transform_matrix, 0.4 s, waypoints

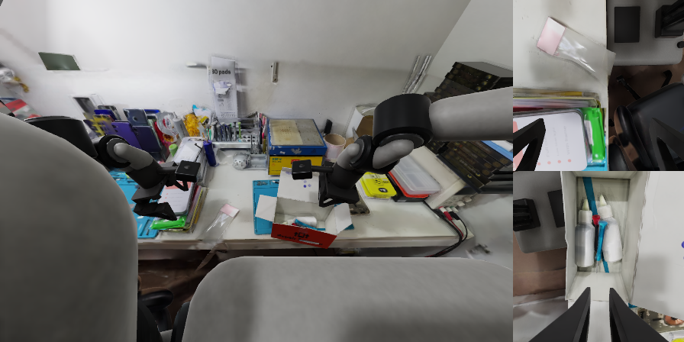R 321 -109 174, 2 15 -99, 98 -18 0, 15. L 314 261 178, -2 -29 -96, -100 2 2, 87. Base. Camera 65 62 549, 70 0 -72, 1 -100 0
right matrix: 0.176 0.984 0.023 0.321 0.973 -0.177 0.150 -0.109 0.152 -0.004 -0.988 0.174; gripper: 0.015
left matrix: -0.010 -1.000 -0.023 0.314 -0.956 0.016 -0.292 0.261 0.292 0.019 -0.956 0.178; gripper: 0.087
base: 0.000 0.000 0.000

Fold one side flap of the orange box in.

right matrix: 0.200 0.975 0.096 0.304 0.901 -0.221 0.372 -0.211 0.384 0.012 -0.923 0.173; gripper: 0.000
left matrix: -0.067 -0.994 -0.084 0.329 -0.862 0.100 -0.497 0.214 0.503 0.039 -0.864 0.156; gripper: 0.070
base: 0.000 0.000 -0.005
